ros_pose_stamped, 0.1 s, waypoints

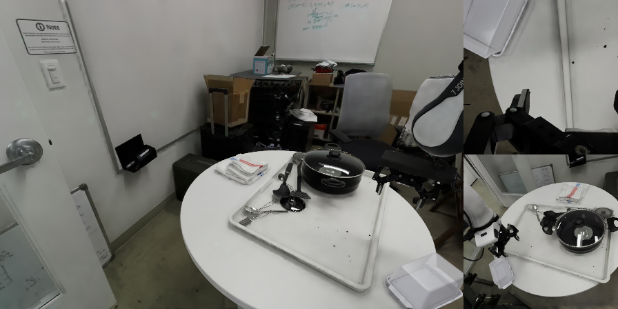R 427 -88 174, -1 -2 -100, 100 0 -1, 88. Camera 411 603 593, 62 -63 -46, -72 -70 -1
pose: {position: {x: 0.4275, y: -0.0879, z: 0.1738}, orientation: {x: 0.705, y: 0.709, z: -0.011, w: 0.003}}
gripper: {position: 0.0878}

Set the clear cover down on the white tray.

pose: {position: {x: 0.3480, y: -0.0329, z: 0.1770}, orientation: {x: 0.806, y: 0.592, z: -0.002, w: -0.001}}
